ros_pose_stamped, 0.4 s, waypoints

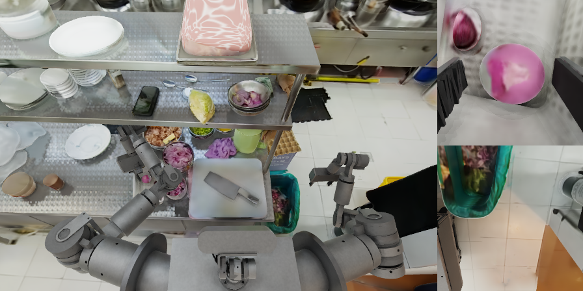R 415 -545 -23, 1 -5 -100, 1 -100 5, 96. L 434 432 52, -32 -18 -93, -35 94 -6, 59. Camera -102 37 1184, 55 -1 -84, -1 -100 0
right_pose: {position: {x: 0.4153, y: -0.5455, z: -0.0227}, orientation: {x: 1.000, y: 0.003, z: 0.006, w: 0.023}}
right_gripper: {position: 0.0959}
left_pose: {position: {x: 0.4342, y: 0.4317, z: 0.0522}, orientation: {x: 0.168, y: -0.968, z: 0.061, w: 0.178}}
left_gripper: {position: 0.0594}

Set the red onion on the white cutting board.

left_pose: {position: {x: 0.4336, y: 0.4315, z: 0.0301}, orientation: {x: 0.170, y: -0.966, z: 0.066, w: 0.183}}
left_gripper: {position: 0.0540}
